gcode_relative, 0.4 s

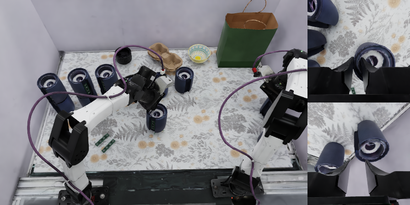R 303 -516 144, 8 0 -100, 62 -78 5, 35. L 330 4 133, 32 -46 -83, -83 -56 -1, 19. Camera -178 11 952, 54 -1 -84, -6 -100 -3

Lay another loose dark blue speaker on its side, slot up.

T1 G91 G1 X0.0 Y0.0 Z0.0 A0.0 B0.0 C0.0 S35.4
T2 G91 G1 X18.6 Y16.8 Z34.4 A-2.1 B-0.2 C5.8 S0.0
